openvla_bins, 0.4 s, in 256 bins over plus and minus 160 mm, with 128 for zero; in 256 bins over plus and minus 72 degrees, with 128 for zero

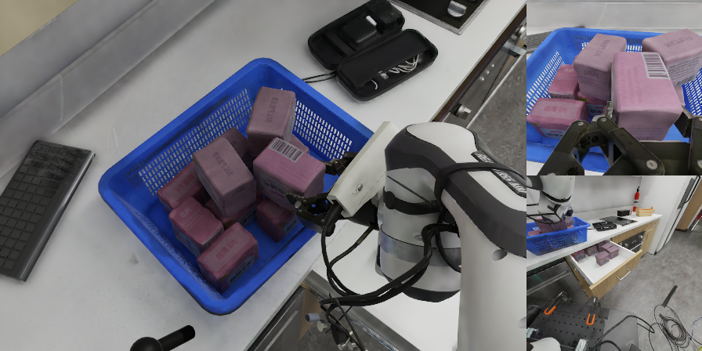R 66 10 772, -65 -19 74, 62 -70 36, 64. Camera 851, -4 -50 -87

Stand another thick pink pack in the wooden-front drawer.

181 132 98 121 141 108 76
